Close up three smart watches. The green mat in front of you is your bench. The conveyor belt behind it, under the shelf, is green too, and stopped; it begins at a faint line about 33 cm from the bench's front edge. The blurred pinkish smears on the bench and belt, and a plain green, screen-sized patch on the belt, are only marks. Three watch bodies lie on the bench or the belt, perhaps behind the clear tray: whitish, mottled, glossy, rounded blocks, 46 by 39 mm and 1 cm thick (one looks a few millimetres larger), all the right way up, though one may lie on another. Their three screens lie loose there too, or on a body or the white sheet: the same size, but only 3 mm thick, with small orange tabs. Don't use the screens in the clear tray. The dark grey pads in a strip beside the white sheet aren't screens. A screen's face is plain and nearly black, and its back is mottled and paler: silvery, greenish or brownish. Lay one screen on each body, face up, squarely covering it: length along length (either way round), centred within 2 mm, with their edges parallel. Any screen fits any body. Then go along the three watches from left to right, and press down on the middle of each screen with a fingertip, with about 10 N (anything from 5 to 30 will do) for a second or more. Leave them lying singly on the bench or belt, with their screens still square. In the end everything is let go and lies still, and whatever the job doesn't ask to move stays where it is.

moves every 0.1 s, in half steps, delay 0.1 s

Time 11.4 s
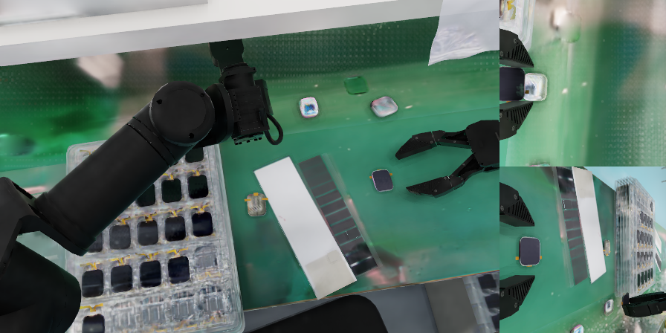C569 R572684314417554487484500599064e640627239 L494677343493594534597499524044e442609255

R474516497 L497528534501502502500
R466520497 L497536532
R466518495 L497538520
R470516496500502500500 L497532512499502502500
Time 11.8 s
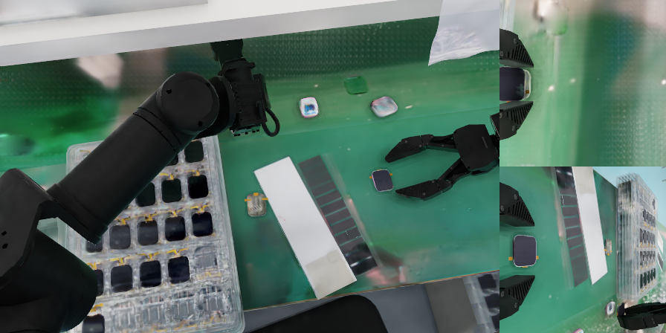C569 R566687314417554487484500599064e638629240 L494683349492593535597500523044e446609258

R482510499500502500488 L499522502
R488504499500500500488 L501514498
R494502500502500501476 L502508499
R496502499502500501482 L502508499
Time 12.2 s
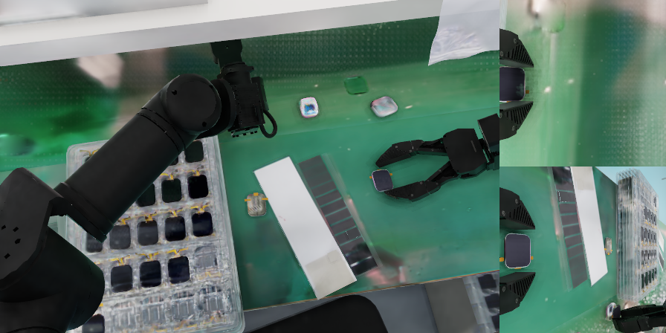C569 R564689314417554488485500599051e637630239 L493686350492593535598500522044e448609258

R499502498500500500488 L504508499500500500509
R501504498499500498494 L502508499
R501504498499500498495 L502506499
R501504498500500500495 L502504499
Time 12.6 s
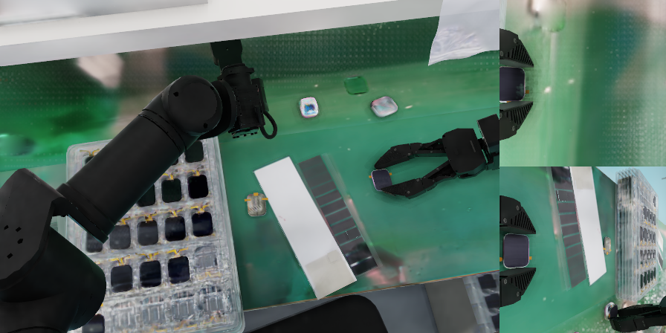C569 R564688314417554488485499599044e637630239 L493687350492593535598500522044e448609258

R501502498500500500504 L502502499
L502502499
L502502499
L502502499
hold
hold
L502500499
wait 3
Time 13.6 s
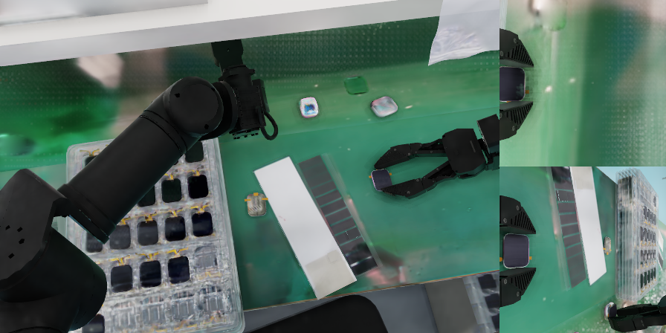C569 R564688314416554488485499599044e637630239 L494687349492593535598500522044e448610258

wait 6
L500500500500500500514
L500500500500500500508
L500500500500500500505
hold
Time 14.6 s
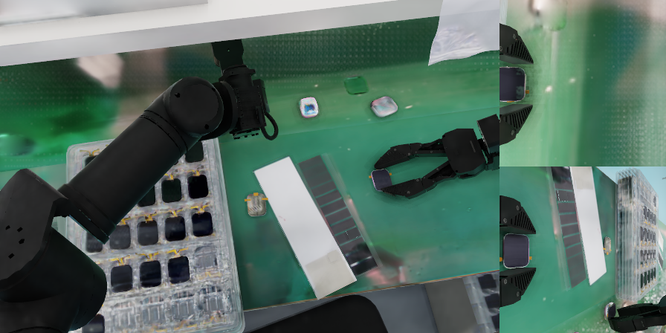C569 R564688314416554488485499599044e637630239 L494687349492593535598500522053e448610258

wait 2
R502488499 L505486495
R504474499498502501500 L512472493
R515462513492524512500 L540462474511518499500
R523452529488544522500 L564456456520534501500
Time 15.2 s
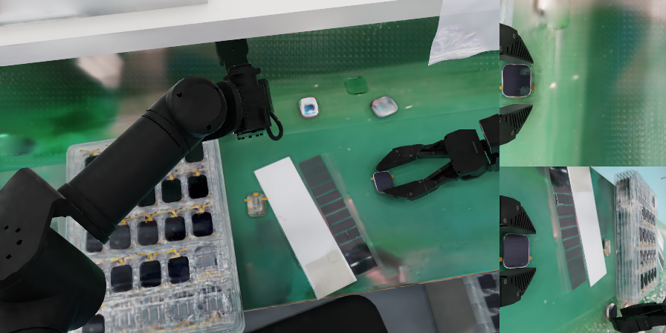C569 R565685314414551492492502600044e638630235 L497682347493592538598500518053e445609257

R525470544482560520500 L561476446524556504500
R518478561483568516500 L545494450523572508500
R512484570488572507500 L510508455515576513505
R509488573490572499500 L505510460511578513505e457472484
